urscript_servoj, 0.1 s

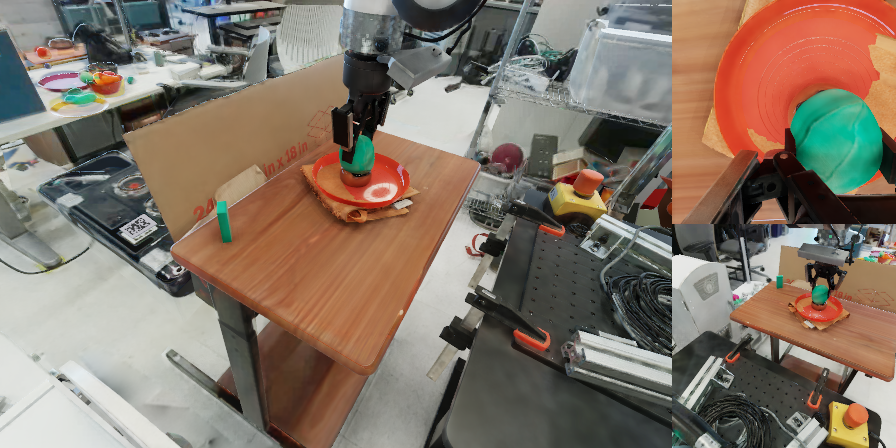R joints -14 35 17 -109 -17 142 13, 630 21 88, 0 -1 -100, 0 100 -1, 56. Camera 374 491 366, 40 -65 -65, -82 -57 7
servoj([-0.2472, 0.6036, 0.2925, -1.8997, -0.2970, 2.4736, 0.2273])
rq_move(93)

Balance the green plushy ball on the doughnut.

servoj([-0.2560, 0.6047, 0.2990, -1.8984, -0.2892, 2.4678, 0.2176])
rq_move(0)
